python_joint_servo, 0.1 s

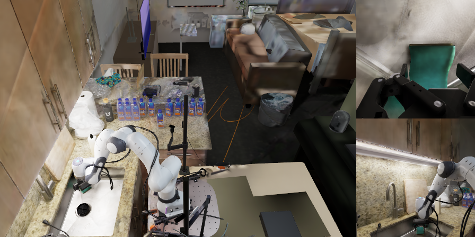R joints -38 50 14 -104 -41 159 59, 608 -260 20, 12 -14 -98, 77 64 0, 79. Camera 17 964 1626, -7 -77 -63, -100 10 0
arm.servo_j([-0.665, 0.865, 0.249, -1.812, -0.711, 2.767, 1.025])
arm.gripper.move(0.079)

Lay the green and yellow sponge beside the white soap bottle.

arm.servo_j([-0.648, 0.890, 0.228, -1.789, -0.723, 2.779, 1.041])
